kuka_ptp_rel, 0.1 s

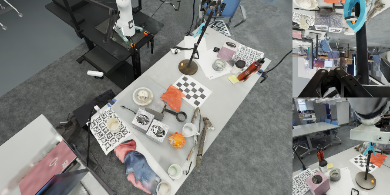R joints 43 17 -18 -97 -56 100 112, 653 89 465, 33 -80 -49, 92 39 -1, 63. Camera 896 -793 1028, -29 35 -89, 76 64 0

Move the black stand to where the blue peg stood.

PTP_REL {A1 -0.22, A2 0.06, A3 -0.14, A4 -0.23, A5 -0.10, A6 0.45, A7 -0.03}
GRIP(62.9)
